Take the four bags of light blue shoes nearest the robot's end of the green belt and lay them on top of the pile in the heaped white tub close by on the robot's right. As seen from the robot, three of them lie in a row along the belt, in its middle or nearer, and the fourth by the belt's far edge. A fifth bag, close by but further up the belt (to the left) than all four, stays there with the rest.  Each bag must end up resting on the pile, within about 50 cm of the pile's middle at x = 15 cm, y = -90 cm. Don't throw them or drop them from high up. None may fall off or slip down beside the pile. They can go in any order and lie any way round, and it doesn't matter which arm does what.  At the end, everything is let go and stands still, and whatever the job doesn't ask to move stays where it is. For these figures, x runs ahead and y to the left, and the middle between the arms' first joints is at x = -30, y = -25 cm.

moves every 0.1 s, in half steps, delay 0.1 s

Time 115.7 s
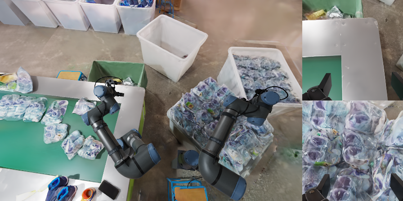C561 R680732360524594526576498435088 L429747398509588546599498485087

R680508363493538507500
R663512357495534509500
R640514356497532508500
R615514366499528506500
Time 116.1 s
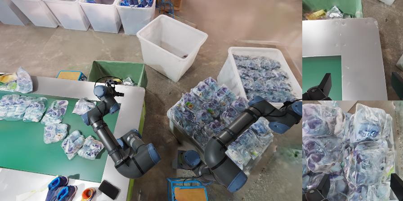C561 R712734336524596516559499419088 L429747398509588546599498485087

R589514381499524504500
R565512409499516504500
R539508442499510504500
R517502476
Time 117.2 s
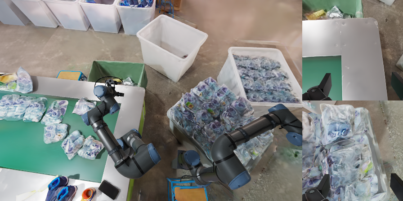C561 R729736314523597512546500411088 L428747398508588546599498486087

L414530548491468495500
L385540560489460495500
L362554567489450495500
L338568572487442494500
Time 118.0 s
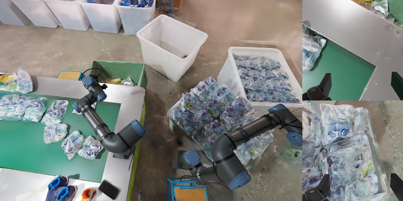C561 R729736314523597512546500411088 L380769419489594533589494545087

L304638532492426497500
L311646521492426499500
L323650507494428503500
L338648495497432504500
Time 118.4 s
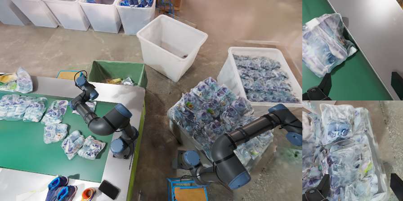C561 R729736314523597512546500411088 L345794425478595520558497581087

L357644485497438504500
L376632478499444504500
L398618475499450506500
L420600474499458506500
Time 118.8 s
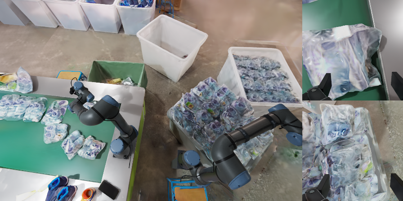C561 R729736314523597512546500411088 L320819422469595508524499597087

L443574479499470504500
L466546486500482502500
L483520494500492502500
L494506499
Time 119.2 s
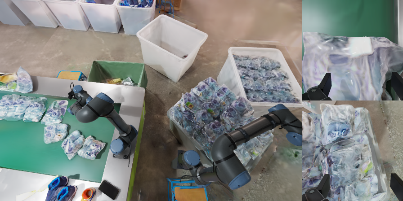C561 R729736314523597512546500411088 L311831419466594502506500600087

hold
hold
hold
L496510497500500500467
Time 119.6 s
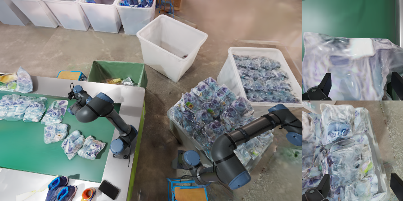C561 R729736314523597512546500411088 L310832419466594502505500600087

L491520491500500500467
L490522489500498500469
L490524489500498498486
L490526489
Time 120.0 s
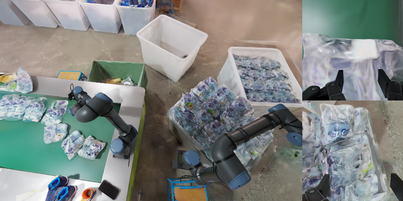C561 R729736314523597512546500411088 L309835418466594502505500600054

L490524489
L491524493
L492524497
L490530497
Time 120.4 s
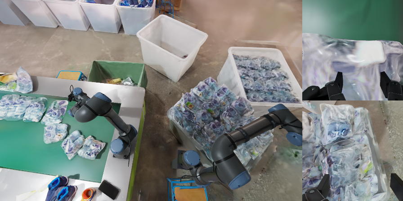C561 R729736314523597512546500411088 L307839417466594501505500600055

L490530499
L488528500
L490526499
L490522499
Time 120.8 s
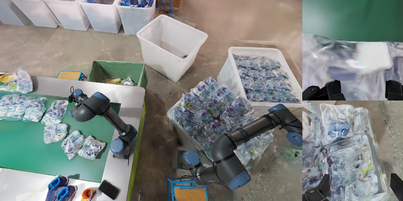C561 R729736314523597512546500411088 L306844416466594501505500600055

L492520499
L494516499500500500460
L494512499500500500460
L496506501500500500460
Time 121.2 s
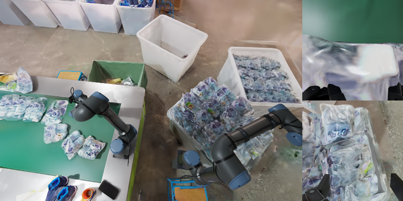C561 R729736314523597512546500411088 L304847416466594501505500600045

L498502500500500500464
L500500498500500500475
L500500498500500500475
L500488498500500500475
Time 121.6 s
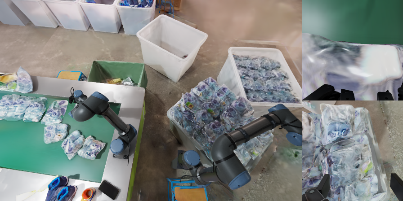C561 R729736314523597512546500411088 L304848416466594501505500600025

L500476500
L500464500
L498460502
L498470500
L498472502
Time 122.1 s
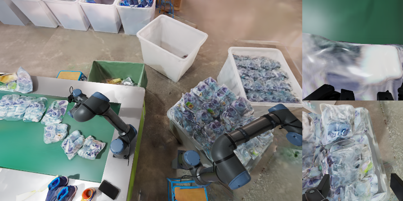C561 R729736314523597512546500411088 L304843416467594501504500600025

L498470500
L498462502
L498460500
L498470502
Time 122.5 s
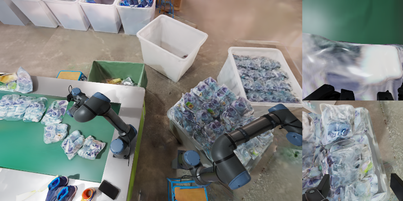C561 R729736314523597512546500411088 L304838416467594501504500600025

L498482500
L498494500
L498494500
L498494500
L500496500
L500496500
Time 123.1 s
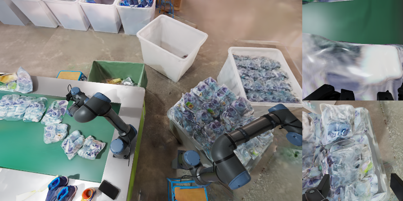C561 R729736314523597512546500411088 L304836416466594501504500600025

hold
hold
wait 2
L509490525500504500490
L542462591500518500490
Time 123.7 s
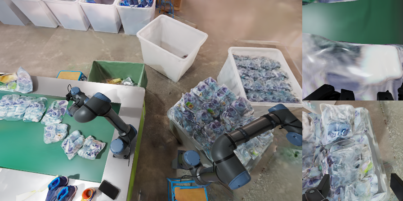C561 R729736314523597512546500411088 L304835417466594501505500600025

L594420677500536500490
L657384744500554500490
L619416670500538500490
L656404675500542500490
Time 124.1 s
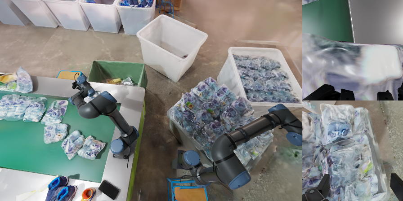C561 R729736314523597512546500411088 L322821447467594509527500596025

L699388677500548500490
L678398660500542500490
L675412618500538500490
L666420593500532500490
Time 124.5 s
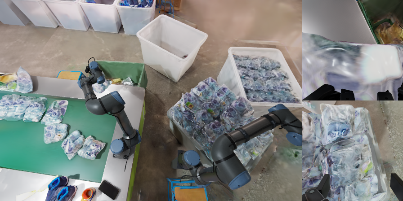C561 R729736314523597512546500411088 L352803475471594517550500586025

L674416594500534500490
L580462538500514500490
L519494508
L502506500
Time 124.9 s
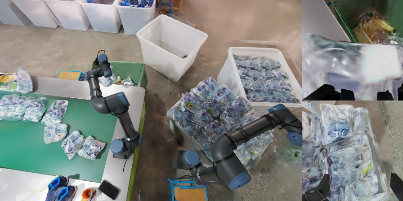C561 R729736314523597512546500411088 L374791487474594522563500578025

L500502500
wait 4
L511500507500502500490
L543500521500508500490
L592498542500518500490
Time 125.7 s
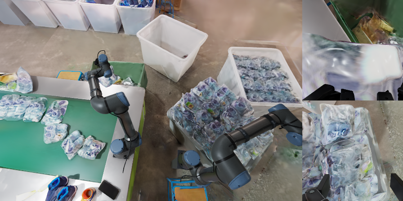C561 R729736314523597512546500411088 L375791488474594522563500577025

L649500561498528500490
L699498571498536500490
L750496574500544500490
L795496566500550500490
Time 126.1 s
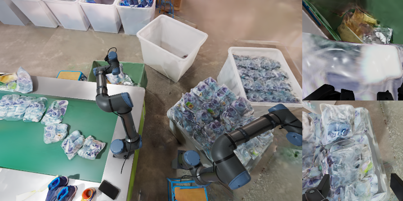C561 R729736314523597512546500411088 L403790498478594526576500565025

L705498540500534500490
L729500524498538500490
L781498507500546500490
L755500505500542500490
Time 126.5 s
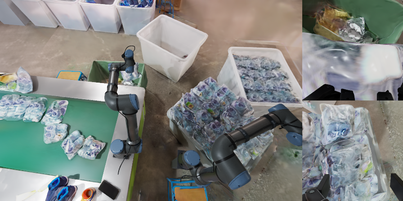C561 R729736314523597512546500411088 L447789506485594531590500543025

L768500479500542500490
L814500448498550500490
L782500451498544500490
L780502421500546500490
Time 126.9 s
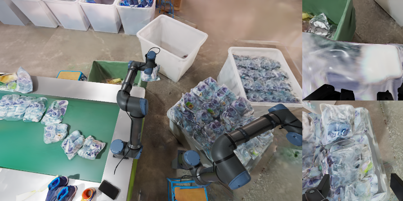C561 R729736314523597512546500411088 L502787501495594534599500514025

L815502378500552500490
L784502388500548500490
L768502360500546500490
L786504315500552500490
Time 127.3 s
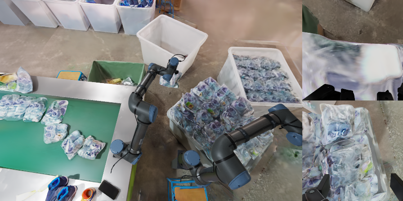C561 R729736314523597512546500411088 L552787483505594534599500485025

L756502331500546500490
L729504312500544500490
L732504272500548500490
L707504293500542500490
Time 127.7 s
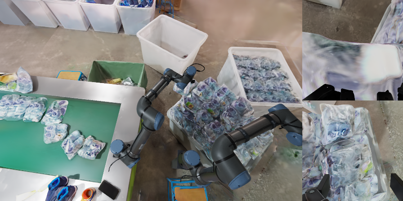C561 R729736314523597512546500411088 L597786451515594532591500458025

L672506292500540502490
L667508266500542502490
L650506289500538500490
L617508299500534500490
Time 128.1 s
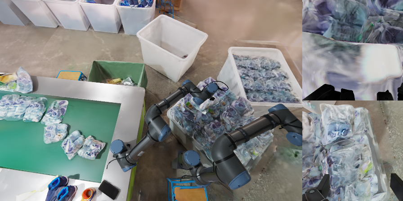C561 R729736314523597512546500411088 L632786408523593527575500434025

L604508293500534500490
L592504314500530500490
L566506344500524500490
L554506356500522500490
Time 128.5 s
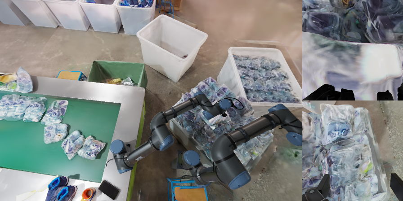C561 R729736314523597512546500411088 L649786375528593522561500421025

L560508331500526500490
L533508397500516502490
L514508456500506502490
L503506490
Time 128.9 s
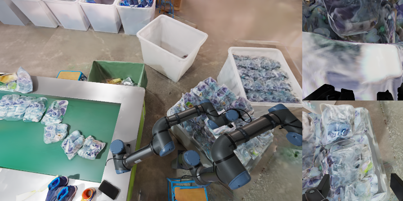C561 R729736314523597512546500411088 L658786352531593518551500414025

L502506498
L500506498
L500504498
L500506498
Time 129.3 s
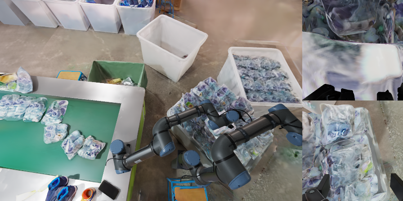C561 R729736314523597512546500411088 L658787352531593518551500414025

hold
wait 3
L504512503
L509524505
L507522505
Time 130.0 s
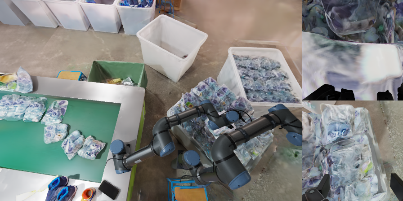C561 R729736314523597512546500411088 L658788352531593518551500414025

L507522505
L507526507
L507522507
L507520507
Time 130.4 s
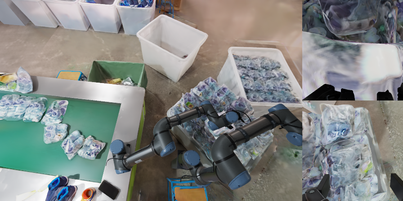C561 R729736314523597512546500411088 L660792352531593519551500414025

L507516507
L507516507
L503512506
L501508504500500500530
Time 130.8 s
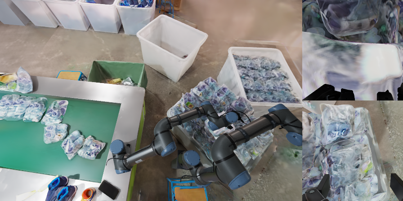C561 R729736314523597512546500411088 L661795353531593519551500414025

L498506502500500500530
L498502502500500500530
L498500502500500500520
L496482501500500500507
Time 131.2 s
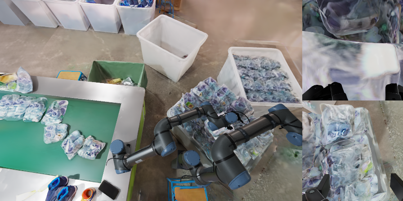C561 R729736314523597512546500411088 L661797353530594518551500414052

L494470499
L490464497
L492472499
L492472497
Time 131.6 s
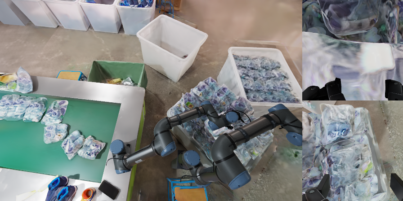C561 R729736314523597512546500411088 L660793353530594518551500414055

L492472497
L491462495
L494470497
L494470497
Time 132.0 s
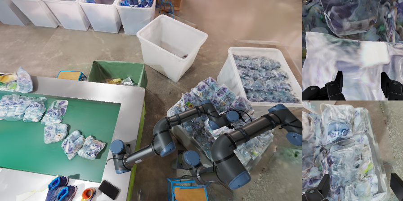C561 R729736314523597512546500411088 L658788352530594518551500414055

L493470495
L491464493
L493472495
L496482497
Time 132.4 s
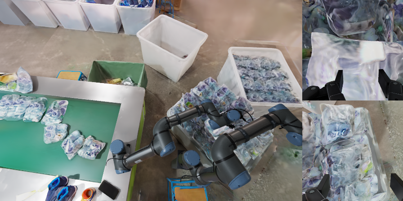C561 R729736314523597512546500411088 L657784351530594518551500414055

L498492498
hold
hold
L500496500
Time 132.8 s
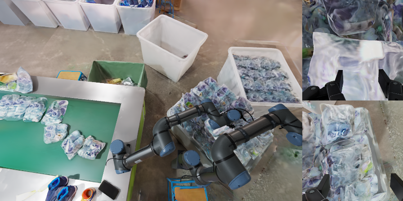C561 R729736314523597512546500411088 L657782351530594518551500414055

L500496500
hold
hold
hold
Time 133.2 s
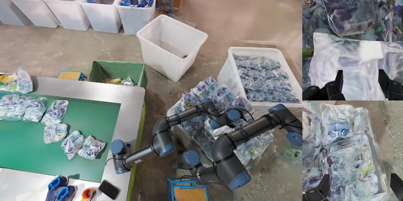C561 R729736314523597512546500411088 L657782351530594518551500414055

L499500504
L491500523
L481500551502502502500
L467500585504504503500
L456500609505504507500
L441500633505504509500
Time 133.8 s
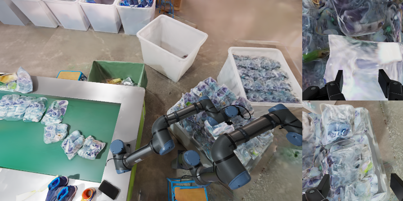C561 R729736314523597512546500411088 L653782361529594519550503413055

L425500653508504511500
L408502672508506511500
L389500686508508513500
L369502699506508515500
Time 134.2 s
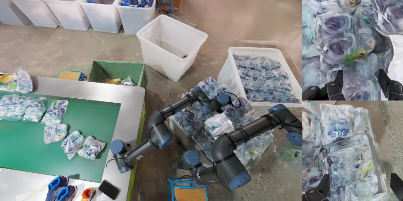C561 R729736314523597512546500411088 L639783389523595523547510412055

L349502703506508517500
L328504706504508518500
L305504703505510520500
L284506698503512520500
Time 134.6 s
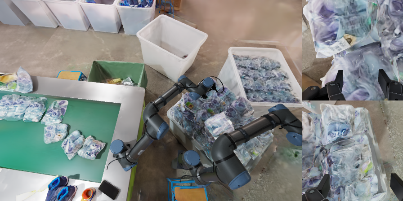C561 R729736314523597512546500411088 L611783425514596525540517410055

L263506689501512520500
L245506677499512520500
L229506661497512521500
L321504598498508512500
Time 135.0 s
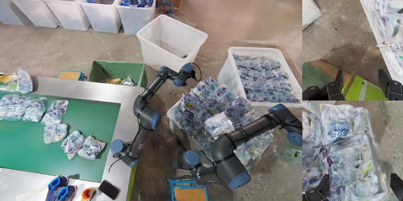C561 R729736314523597512546500411088 L568785459503597524531522407055

L313506583496508513500
L282508579494510515500
L305508570496508513500
L305506552493508511500
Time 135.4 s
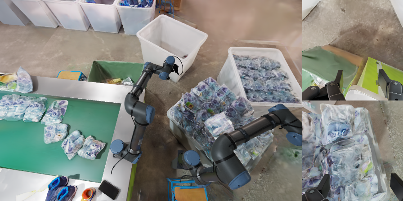C561 R729736314523597512546500411088 L529786476496598521523522405055

L276510544491510511500
L299508537491510511500
L303510520491510509500
L279510507489510510500
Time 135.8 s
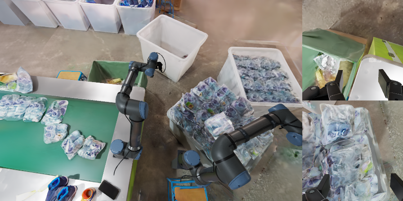C561 R729736314523597512546500411088 L495787482490598517516518403055

L195516494483514512500
L208516472483514510500
L221518450483514508500
L237518430482514504500
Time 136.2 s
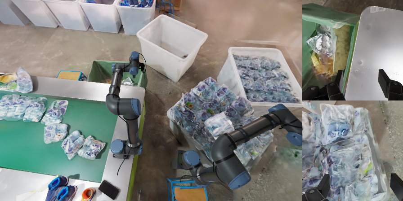C561 R729736314523597512546500411088 L446790480485598508507509401055

L255520413482514502500
L273520401482514500500
L294520390484512500500
L311518384484512498500
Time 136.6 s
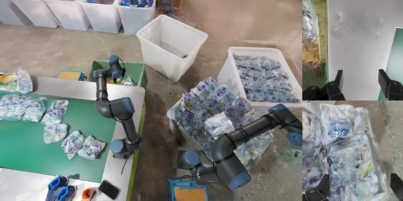C561 R729736314523597512546500411088 L402794464484599499498498400055

L331520379486512498500
L351520380485512496500
L371520380487510496500
L390516387489510493500
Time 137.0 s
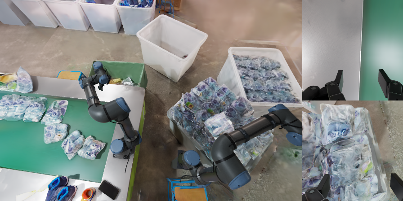C561 R729736314523597512546500411088 L372797442485598490491489401055

L407516391491508493500
L423514403491508493500
L436514414493506495500
L450512426493506495500
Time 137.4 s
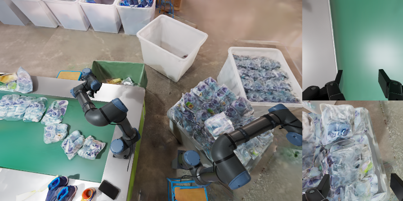C561 R729736314523597512546500411088 L356800424488598485485483403055

L462510440496504497500
L474506457
L484504474
L492502489
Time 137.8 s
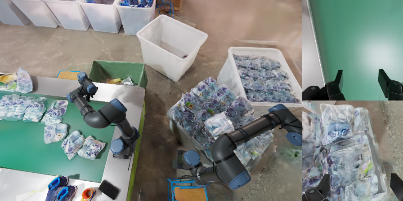C561 R729736314523597512546500411088 L350801413490598483482481403055

L496502497
hold
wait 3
L495502493500502498500
L486506474497502496500
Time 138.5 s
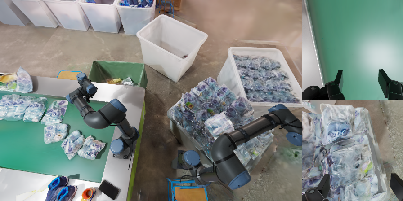C561 R729736314523597512546500411088 L349802412490598483482481403055

L473512445495504495500
L460518414495506493500
L453524387495510491500
L452530365494510489500
